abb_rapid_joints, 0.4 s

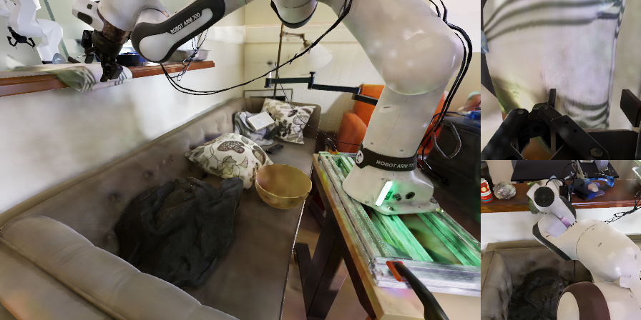R joints -36 48 36 -71 -61 157 -48, 893 -177 619, 73 -22 -65, -62 18 -76, 70. Camera 319 483 681, 10 -86 -50, -99 -12 0
MoveAbsJ [-36.0,48.0,35.6,-71.5,-61.1,156.5,-47.8], vmax, fine, tool0;
g_MoveTo 69.9;

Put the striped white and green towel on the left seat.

MoveAbsJ [-36.0,48.0,35.6,-71.5,-61.2,156.5,-47.4], vmax, fine, tool0;
g_MoveTo 30.1;
